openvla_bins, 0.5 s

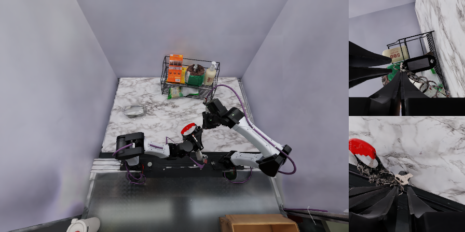R 182 63 833, -31 10 94, 93 -15 32, 12. L 161 103 842, 81 -38 45, -25 47 85, 1. Camera 956, 1 -49 -87

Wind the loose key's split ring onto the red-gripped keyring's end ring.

124 131 133 117 121 114 34 128 128 129 128 127 128 0
